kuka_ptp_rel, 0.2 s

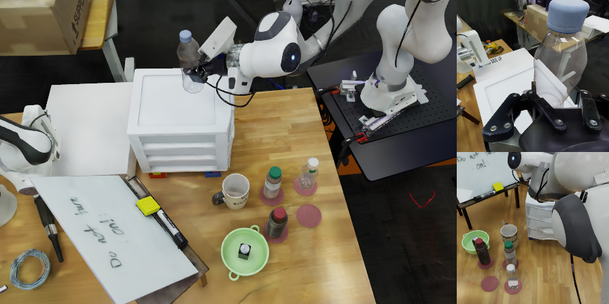R joints 22 13 -17 -105 -67 136 -84, 738 -55 442, 58 -64 -50, -74 -68 1, 55. Camera 888 728 1255, -16 -49 -86, -95 32 0

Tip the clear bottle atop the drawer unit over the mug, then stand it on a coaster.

PTP_REL {A1 0.34, A2 -0.94, A3 -0.04, A4 -0.04, A5 -0.63, A6 0.30, A7 6.20}
GRIP(14.5)
